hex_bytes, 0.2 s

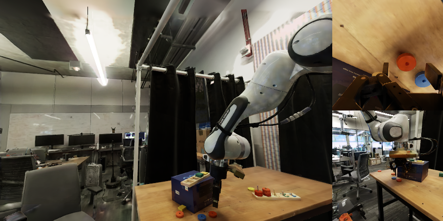R 212 333 668, -14 99 7, -43 0 -90, 54. Camera 389, 1 -15 99, 100 5 0

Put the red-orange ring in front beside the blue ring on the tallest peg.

7F380D8027F27FA80058A
